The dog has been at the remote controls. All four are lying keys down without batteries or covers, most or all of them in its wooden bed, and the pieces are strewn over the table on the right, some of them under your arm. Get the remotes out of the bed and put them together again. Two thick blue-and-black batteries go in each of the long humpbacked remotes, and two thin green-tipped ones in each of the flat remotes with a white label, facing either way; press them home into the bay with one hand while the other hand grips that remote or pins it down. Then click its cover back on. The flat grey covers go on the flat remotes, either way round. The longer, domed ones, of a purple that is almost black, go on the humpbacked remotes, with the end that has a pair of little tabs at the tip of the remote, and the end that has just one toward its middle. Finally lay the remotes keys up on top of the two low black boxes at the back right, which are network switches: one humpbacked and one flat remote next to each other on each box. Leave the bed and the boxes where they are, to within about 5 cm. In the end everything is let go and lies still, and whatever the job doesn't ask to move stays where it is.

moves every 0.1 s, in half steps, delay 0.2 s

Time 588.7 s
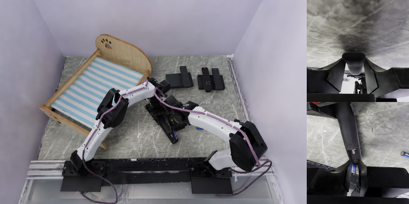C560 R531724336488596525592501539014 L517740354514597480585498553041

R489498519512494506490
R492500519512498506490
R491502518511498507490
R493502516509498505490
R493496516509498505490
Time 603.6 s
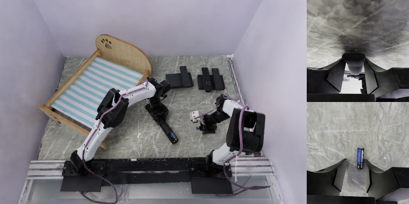C560 R571738341451587496494501600040 L517740354514597480585499553041

R504512512503504497500
R504512512
R504512512503504497460
R504512512503504497460
R505512506502504499474
R506510501499504498488
R506510501499504498488
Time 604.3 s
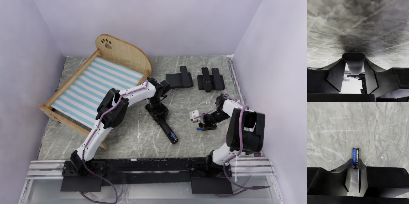C560 R571738342450587498494499600013 L517740354514597480585499553041

R506510501499502498487
R505472503500504497490
R506432508
R487420506492514491490
R469414512487522480490
R454430506480532472490
R452446498474542467490
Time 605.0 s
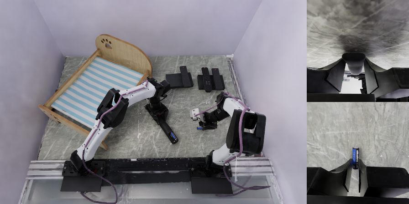C560 R571734342450587496496502600013 L517740354514597480585499553041

R459456494477552465490
R460458499483558463490
R459460500490562462490
R457458504496564463490
R455460505502566465490
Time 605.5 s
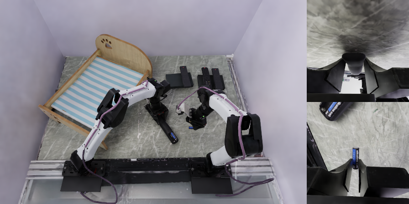C560 R557727339465593487513519597013 L517740354514597480585499553041

R454460506509566467490
R453464505515568470490
R449464507520568474490
R446468510526570479490
R443470512532572485490
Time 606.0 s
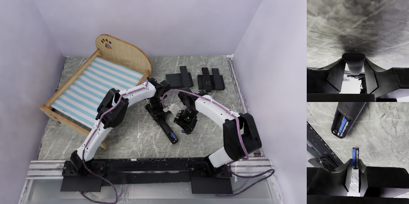C560 R548725333481597486542521589013 L517740354514597480585499553041

R440474512535572490490
R441478509537570496490
R457482517533556499490
R464490513530552502490
R473496514528548503490
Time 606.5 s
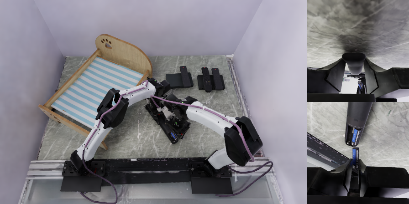C560 R537723327493600498572507569013 L517740354514597480585499553041

R470498511528542506490
R470496514526536507490
R476496524525528508490
R483500529523520507490
R488504533521514507490
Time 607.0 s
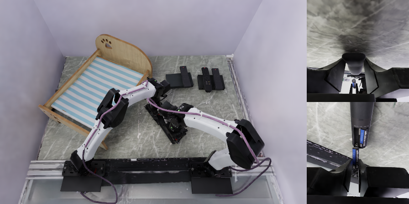C560 R533725323495600504585502553013 L517740354514597480585499553041

R488504533521510507490
R486504534521508507490
R488502533521506507490
R488498533518504506490
R488494533518504506490
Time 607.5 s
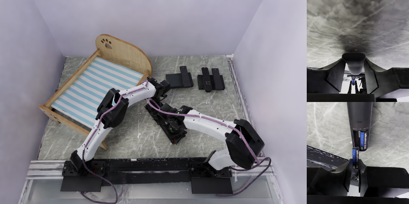C560 R533728322495600507587501549013 L517740354514597480585499553041

R488490533518504506490
R489490532517504505490
R491490530517504505490
R493490526515504503490
R493490521511504504490
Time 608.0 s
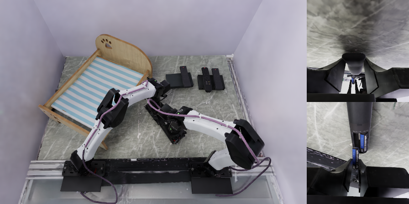C560 R532728323494599509587501548013 L517740354514597480585499553041

R494492515508502504490
R496494508
R498496504
hold
hold
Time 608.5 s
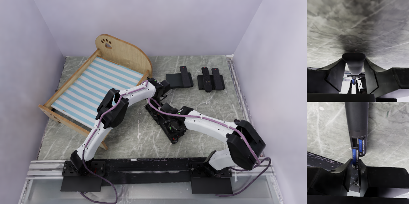C560 R531728326493599515588499547013 L517740354514597480585499553041

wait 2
R499508498
R499518498500496500490
R497524500
R500530500
R498528504
R496526508496498495490
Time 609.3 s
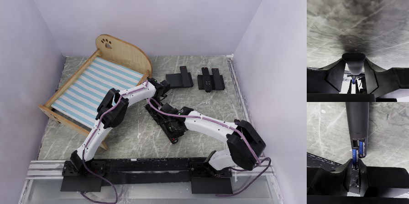C560 R531728327491598516588500547013 L517740354514597480585499553041

R494522512497498497490
R491518518
R489512519508496504490
R489512519515496509490
R491510515513496507490
